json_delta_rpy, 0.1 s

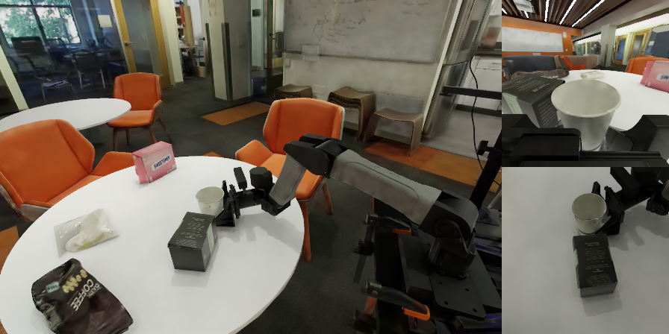R 588 -121 17, 83 55 -7, 55 -84 0, 74. Camera 224 456 573, 31 -82 -49, -94 -35 -3

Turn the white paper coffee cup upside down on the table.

{}
